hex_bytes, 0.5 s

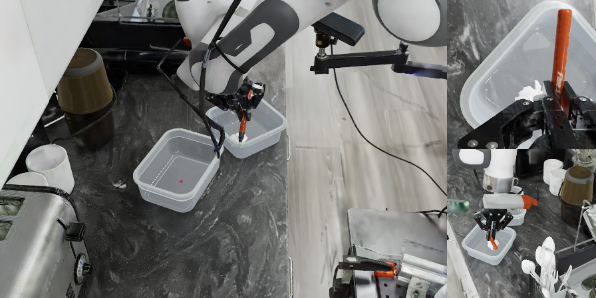R 42 714 900, 28 94 18, 95 -24 -22, 12. Camera 779, 0 67 74, 100 1 0

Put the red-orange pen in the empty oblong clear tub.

4945EF3B5A636A461EFF9
